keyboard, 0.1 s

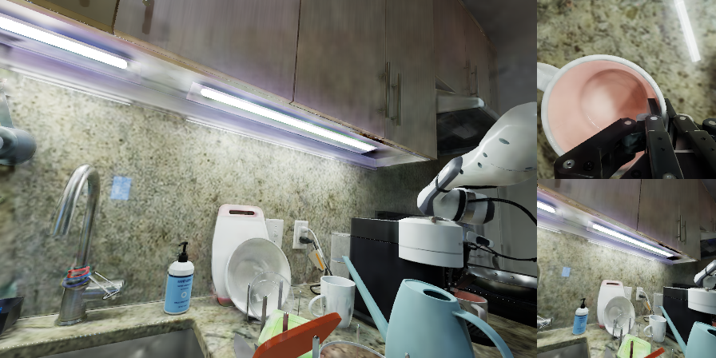R 590 214 730, -23 97 -6, -19 1 98, 7. Camera 292, -1 -14 99, 100 -9 0

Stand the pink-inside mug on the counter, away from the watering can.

> x7
